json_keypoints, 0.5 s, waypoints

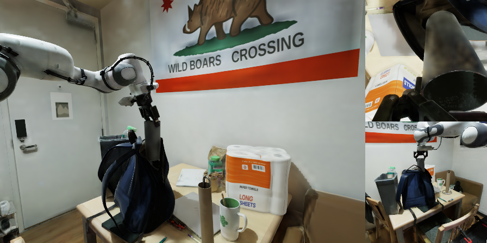R 777 67 459, 33 -7 -94, 21 98 0, 81. Camera 223 -619 574, 74 66 -11, 66 -75 -1
{"arm": {"points": [737.4, 76.2, 571.9, 766.2, 17.8, 459.1, 787.3, 116.6, 458.7]}}

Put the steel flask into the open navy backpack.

{"arm": {"points": [724.5, 70.8, 512.6, 758.3, 33.0, 399.7, 771.1, 92.8, 400.0]}}
